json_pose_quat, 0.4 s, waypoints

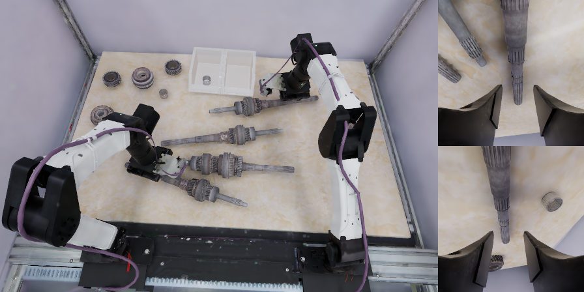R 545 -230 73, 22 12 -97, 95 22 24, 47. L 239 249 59, -5 -16 -99, -95 31 0, 49. Camera -81 16 840, 46 2 -89, 4 -100 0
{"right": {"position": [0.545, -0.230, 0.073], "rotation": [0.049, 0.613, 0.780, 0.114], "gripper": 0.047}, "left": {"position": [0.239, 0.249, 0.059], "rotation": [0.068, 0.585, -0.806, 0.051], "gripper": 0.049}}

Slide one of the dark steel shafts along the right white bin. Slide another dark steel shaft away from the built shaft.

{"right": {"position": [0.549, -0.239, 0.057], "rotation": [0.063, 0.603, 0.789, 0.100], "gripper": 0.046}, "left": {"rotation": [0.068, 0.585, -0.807, 0.049], "gripper": 0.050}}
